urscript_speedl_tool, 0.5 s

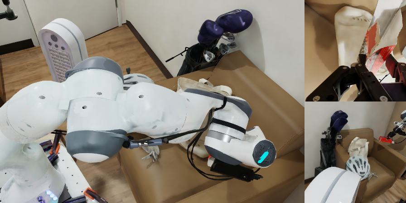R 260 866 601, -9 77 63, -95 -26 18, 39. Camera 1050, 0 73 68, 100 0 0

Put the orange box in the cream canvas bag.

speedl(in_tool([-0.099, 0.012, 0.032, -0.03, 0.14, -0.45]), a=5)
rq_move(143)
